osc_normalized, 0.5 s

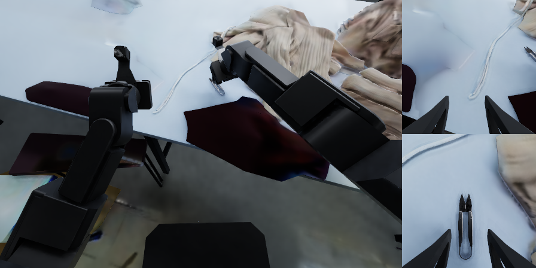R 736 -55 46, 42 19 -89, 42 -91 0, 47. L 588 192 135, 79 -1 -62, -1 -100 0, 46. Base. Camera 220 27 507, 51 -1 -86, -2 -100 0

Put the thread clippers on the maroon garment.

[0.022, -0.012, -0.146, -0.013, 0.029, -0.017, 0.04, 0.000, 0.000, 0.000, 0.000, 0.000, 0.000, 0.05, 0.000, 0.000, 0.000]
